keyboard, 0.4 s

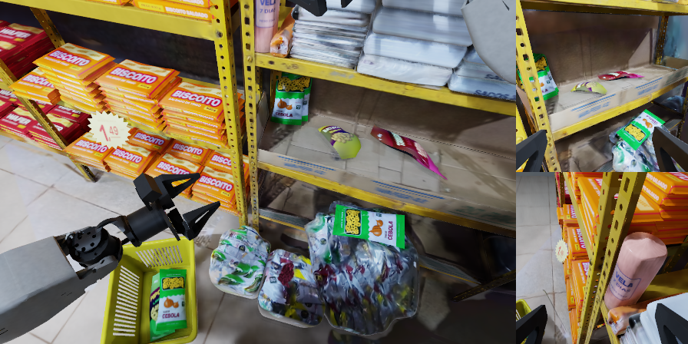R 65 128 459, -73 34 59, 58 -13 80, 84. L -107 437 279, 82 -1 57, 57 0 -82, 83. Base. Camera 1182, 0 80 60, 100 0 0

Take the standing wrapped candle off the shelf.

R> a10 f6 s3 k10 q1 l2 x1
